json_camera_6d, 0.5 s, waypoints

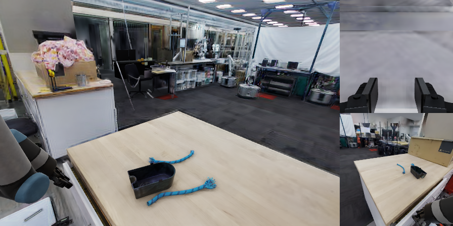R -436 291 703, 26 73 63, -70 -31 64, 34. Camera 512, 5 -92 -39
{"arm": {"position": [-0.436, 0.291, 0.703], "rotation": [-0.665, 0.612, -0.427, -0.699, -0.310, 0.645], "gripper": 0.034}}

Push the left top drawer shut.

{"arm": {"position": [-0.421, 0.288, 0.717], "rotation": [-0.666, 0.610, -0.429, -0.698, -0.308, 0.646], "gripper": 0.034}}
